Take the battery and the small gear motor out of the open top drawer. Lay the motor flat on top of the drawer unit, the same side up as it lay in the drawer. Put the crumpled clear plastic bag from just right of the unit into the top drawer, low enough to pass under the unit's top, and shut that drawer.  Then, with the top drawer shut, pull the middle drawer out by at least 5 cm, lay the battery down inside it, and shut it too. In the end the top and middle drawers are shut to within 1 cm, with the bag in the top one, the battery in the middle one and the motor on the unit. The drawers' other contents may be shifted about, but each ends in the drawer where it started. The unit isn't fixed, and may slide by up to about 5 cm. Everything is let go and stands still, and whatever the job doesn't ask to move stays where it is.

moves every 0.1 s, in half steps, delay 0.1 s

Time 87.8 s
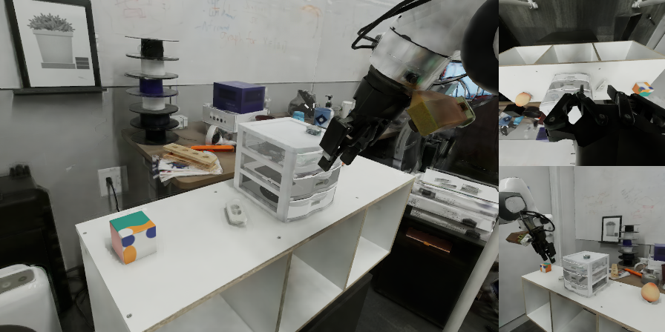C524 R541549369476593529421499438060e630431284

R522510473
R519506478
R514502484
R508498493
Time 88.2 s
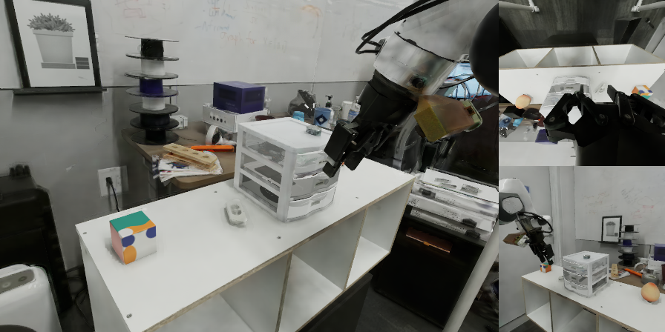C524 R543551367478593528421499438060e630431283

R505498498
hold
R500502504
R498502504
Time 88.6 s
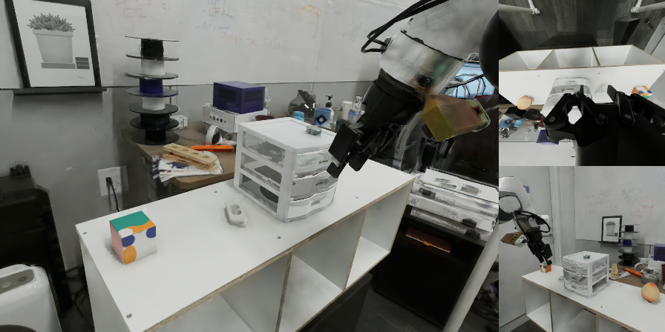C524 R544550366478593528421499439060e632430281

R497502503
R497502503
R497502503
R497502503
R497502503
R497502503
R497502503
R497502503
R497502503
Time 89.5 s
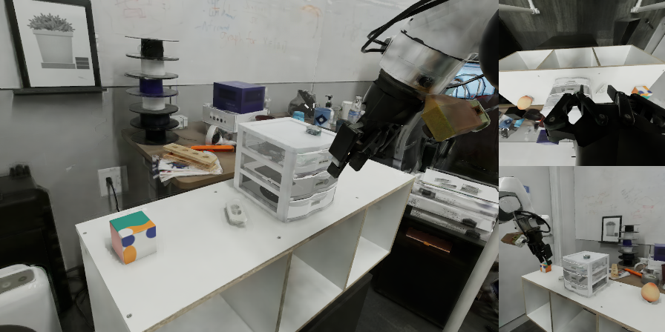C524 R544550366478594528421499439060e632430281

R497502503
R496500505
R496498505
R497498503
